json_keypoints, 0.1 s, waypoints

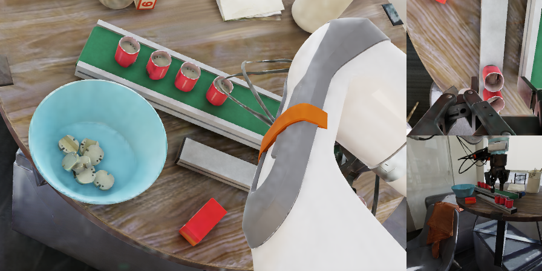R 534 -407 83, 1 2 -100, 92 -40 0, 55. Camera 298 0 711, 40 -34 -85, -14 -94 31
{"arm": {"points": [532.6, -408.9, 203.4, 499.6, -391.7, 83.3, 568.1, -421.5, 83.5]}}

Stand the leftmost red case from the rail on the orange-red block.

{"arm": {"points": [529.5, -414.0, 205.2, 494.5, -399.7, 85.4, 563.1, -428.4, 85.0]}}
